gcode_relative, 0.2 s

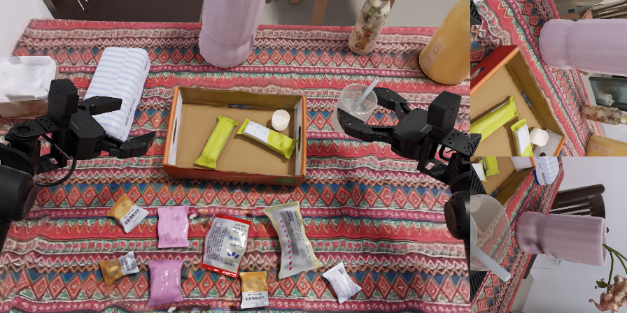R 603 -249 169, 69 63 -35, 67 -74 -1, 74. L 578 188 143, 56 -62 -54, -71 -70 6, 108. Camera 151 5 877, 42 -1 -91, 0 -100 1

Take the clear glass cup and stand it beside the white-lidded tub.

T1 G91 G1 X-7.7 Y27.5 Z0.7 A0.0 B0.1 C4.6 S33.2
T2 G91 G1 X-5.9 Y-13.1 Z1.3 A-1.1 B-1.1 C-3.8 S107.8
